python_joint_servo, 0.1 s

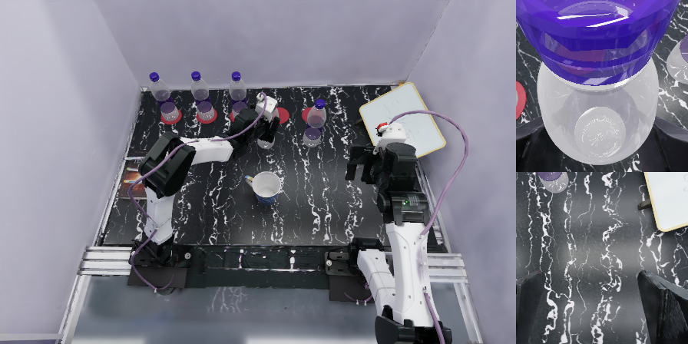R joints 1 37 51 -45 -1 2, 226 -298 248, 86 2 -51, 2 -100 0, 91. L joints -36 117 71 27 -5 2, 465 -16 116, 82 -49 -31, -53 -85 -6, 58. Camera -214 -38 958, 49 5 -87, 6 -100 -3
right.servo_j([0.018, 0.652, 0.884, -0.780, -0.017, 0.027])
right.gripper.move(0.091)
left.servo_j([-0.626, 2.035, 1.232, 0.468, -0.089, 0.041])
left.gripper.move(0.058)

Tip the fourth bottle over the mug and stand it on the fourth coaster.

left.servo_j([-0.650, 1.941, 1.214, 0.447, -0.114, 0.237])
left.gripper.move(0.018)
